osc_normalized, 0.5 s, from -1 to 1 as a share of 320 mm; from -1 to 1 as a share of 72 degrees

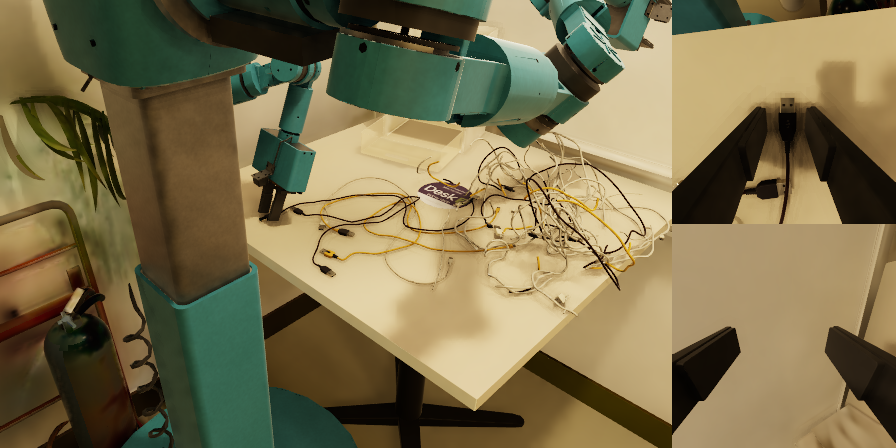R 877 -266 367, 90 -12 -43, -43 -1 -90, 71. L 269 170 19, -34 4 -94, 11 99 0, 32. Camera -332 -653 616, 59 61 -53, 72 -69 0

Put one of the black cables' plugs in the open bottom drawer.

[0.000, 0.000, 0.000, 0.000, 0.000, 0.000, -1.00, 0.000, 0.000, -0.010, 0.000, 0.000, 0.000, 1.00]
